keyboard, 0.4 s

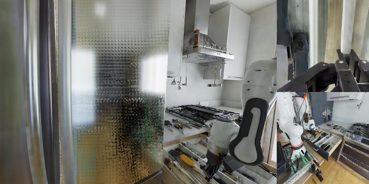R 402 518 563, -10 99 8, -90 -5 -43, 12. Camera 429, 0 9 100, 100 -3 0

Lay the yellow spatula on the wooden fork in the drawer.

> x12
